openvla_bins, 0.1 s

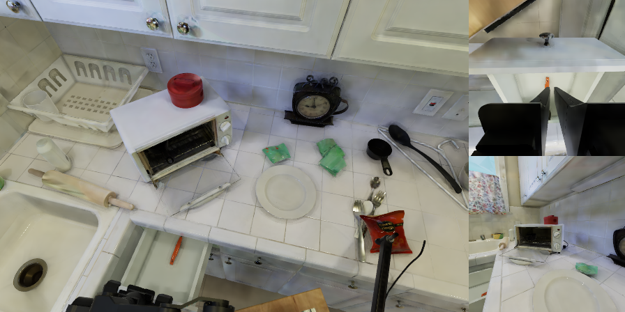R -257 402 739, 5 23 97, -97 -21 10, 6. Camera 820, -1 -58 -82

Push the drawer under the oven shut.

127 141 132 128 129 129 0
